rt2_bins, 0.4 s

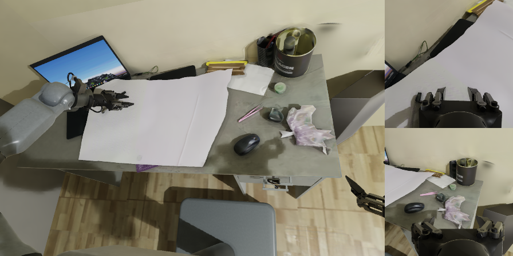R 300 -436 235, 74 33 -58, 41 -91 -1, 89. L 612 336 66, 41 -43 -80, -74 -68 -1, 49. Camera 157 -201 850, 37 27 -89, 9 -96 -26

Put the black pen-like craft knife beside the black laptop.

0 128 128 128 128 128 128 0 132 164 128 130 130 131 112
